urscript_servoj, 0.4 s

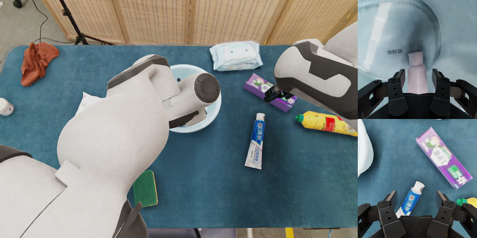R joints -23 11 13 -127 13 140 -83, 555 -328 162, 9 17 -98, 29 -95 -14, 64. L joints -42 34 16 -114 35 151 47, 589 5 50, 33 29 -90, -50 86 10, 46. Camera 215 -31 826, 37 1 -93, 2 -100 0
servoj([-0.4094, 0.1899, 0.2231, -2.2138, 0.2313, 2.4393, -1.4401]) # right
rq_move(64) # right
servoj([-0.7260, 0.5914, 0.2713, -1.9894, 0.6053, 2.6414, 0.8152]) # left
rq_move(118) # left

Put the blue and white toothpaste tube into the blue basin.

servoj([-0.3065, 0.0557, 0.1926, -2.4790, -0.0089, 2.5343, -0.6844]) # right
rq_move(63) # right
servoj([-0.7254, 0.6103, 0.2779, -1.9677, 0.6076, 2.6444, 0.8033]) # left
rq_move(220) # left
